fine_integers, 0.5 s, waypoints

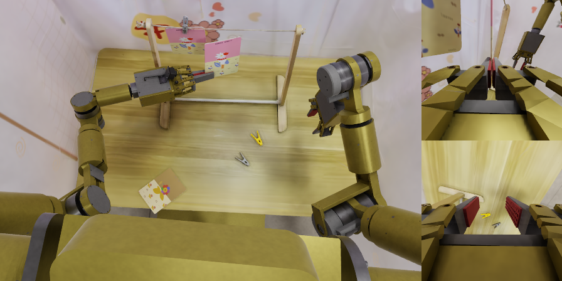R 426 -289 214, 2 1 -100, -96 -29 -2, 48. L 511 35 303, 34 -94 -6, -91 -35 21, 1. Camera 66 -11 1170, 28 2 -96, 9 -100 0
42649,-28908,21363,-25105,18637,-120,4755,51056,3463,30266,15820,-8669,12758,132

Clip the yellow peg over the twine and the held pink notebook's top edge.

42717,-19482,11464,-15604,27144,16,4890,51070,3466,30282,15818,-8672,12761,0
